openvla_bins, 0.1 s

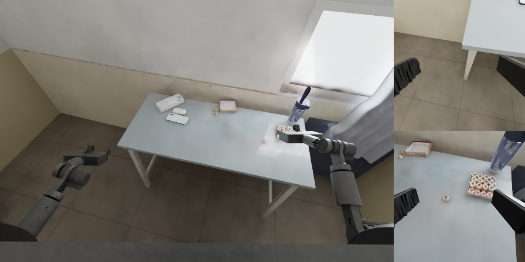R 502 8 1036, -2 -17 99, 100 -1 1, 96. L -537 116 1034, 1 -13 99, 100 4 -1, 96. Base. Camera 1008, 1 -64 -77

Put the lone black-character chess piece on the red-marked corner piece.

128 128 128 128 128 128 255 128 128 128 128 128 128 255 132 127 130
